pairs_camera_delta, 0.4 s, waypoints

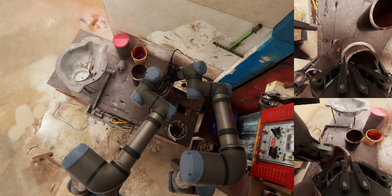R 95 -121 1083, -60 11 79, 20 -94 28, 10. L 75 -28 1067, 14 28 95, 20 -95 25, 9. Camera 1248, 0 -26 -97

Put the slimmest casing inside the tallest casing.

R: position x=+0 y=+1 z=+2 rotation rx=+0.0 ry=+0.1 rz=+0.0 grip=-10 | L: position x=+2 y=+1 z=+4 rotation rx=+0.1 ry=-0.5 rz=+0.2 grip=+25
